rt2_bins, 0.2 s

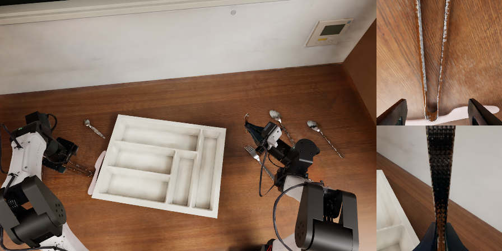R 396 -236 193, 76 65 -2, 63 -74 25, 8. L 387 395 71, 2 1 -100, 89 -45 1, 54. Camera 59 -16 917, 45 -3 -89, -10 -99 -2

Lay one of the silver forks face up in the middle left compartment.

0 128 128 128 128 128 128 255 128 127 114 128 128 125 106
